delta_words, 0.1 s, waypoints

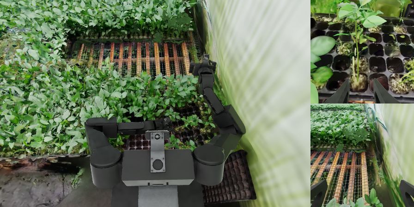R 261 809 794, -1 21 98, 100 -1 1, 99. L 106 1107 511, 88 44 19, 21 0 -98, 31. Camera 1218, -1 85 53, 100 1 0

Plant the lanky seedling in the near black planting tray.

R right 1 up 1 tipaway 0 L right 9 up 2 away 3 tipaway 0 open 1
